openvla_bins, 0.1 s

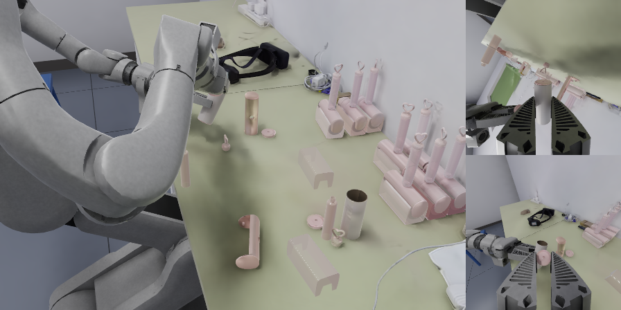R -43 -165 1113, 15 5 99, 96 24 -15, 36. L -57 -136 1205, 87 35 -36, 40 -7 91, 41. Camera 677, 0 -82 -57

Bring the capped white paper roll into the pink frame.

129 123 128 130 127 128 39 128 128 128 149 137 120 53
